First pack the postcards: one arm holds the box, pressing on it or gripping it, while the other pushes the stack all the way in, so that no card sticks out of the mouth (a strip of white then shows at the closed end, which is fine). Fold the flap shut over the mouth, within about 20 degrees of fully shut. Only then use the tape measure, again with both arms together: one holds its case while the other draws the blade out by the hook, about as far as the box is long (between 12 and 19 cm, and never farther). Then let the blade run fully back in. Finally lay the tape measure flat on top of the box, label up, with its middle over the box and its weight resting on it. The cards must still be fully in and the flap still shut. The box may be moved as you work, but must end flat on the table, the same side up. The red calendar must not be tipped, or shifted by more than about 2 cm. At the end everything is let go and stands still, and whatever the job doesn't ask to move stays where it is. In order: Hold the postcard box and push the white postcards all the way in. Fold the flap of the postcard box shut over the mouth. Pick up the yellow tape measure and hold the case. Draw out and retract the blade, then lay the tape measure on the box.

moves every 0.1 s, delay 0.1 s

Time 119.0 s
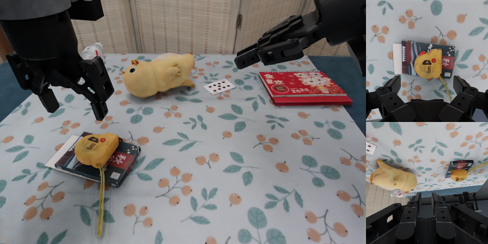C542 R524542334423557527466498406019e565426231 L454560318499600501597501477085e442426225

hold
hold
hold
hold
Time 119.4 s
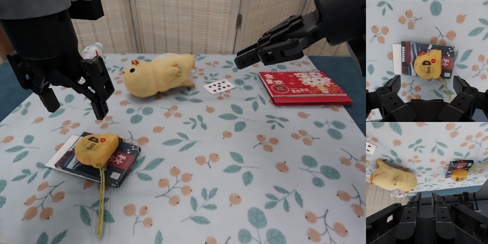C542 R524542334423557527466498406019e565426231 L454560318500600501597500477085e442426226

hold
hold
hold
hold
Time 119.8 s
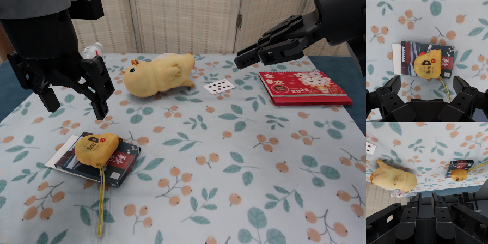C542 R524542334423557527466498406019e565426231 L454560318500600501597500477085e442426226

hold
hold
hold
hold
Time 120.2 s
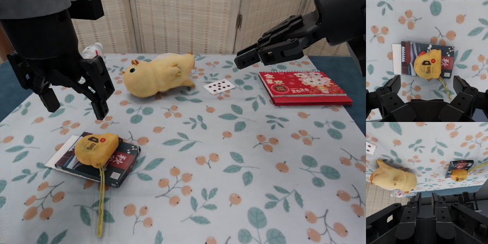C542 R524542334423557527466498406019e565426231 L454560318500600501597500477085e442426226

hold
hold
hold
hold
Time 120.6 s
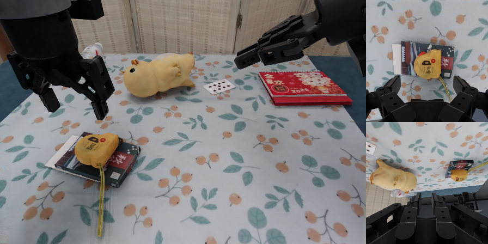C542 R524542334423557527466498406019e565426231 L454560318500600501597500477085e442426226

done
